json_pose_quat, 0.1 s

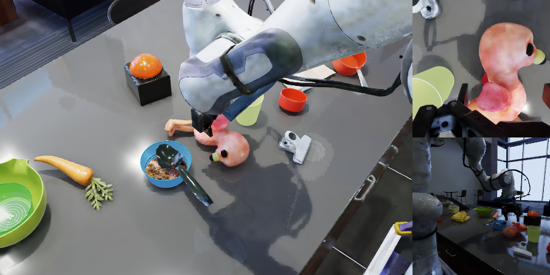R 502 -165 104, -2 -17 -99, 15 97 -17, 84. Camera 128 346 760, 43 -51 -74, -77 -64 0
{"arm": {"position": [0.502, -0.165, 0.104], "rotation": [0.004, -0.075, -0.994, 0.084], "gripper": 0.084}}

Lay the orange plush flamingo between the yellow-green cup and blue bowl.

{"arm": {"position": [0.503, -0.159, 0.155], "rotation": [0.002, -0.074, -0.994, 0.085]}}
